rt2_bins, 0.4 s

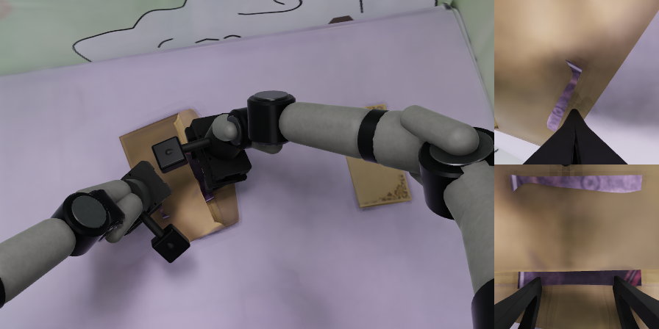R 442 75 15, -9 36 -93, 97 23 0, 61. L 412 173 21, 35 -15 -93, -46 83 -31, 0. Camera 24 71 1092, 36 -6 -93, -16 -99 0

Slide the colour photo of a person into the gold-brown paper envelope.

0 130 124 126 128 128 128 79 128 128 128 128 128 128 255
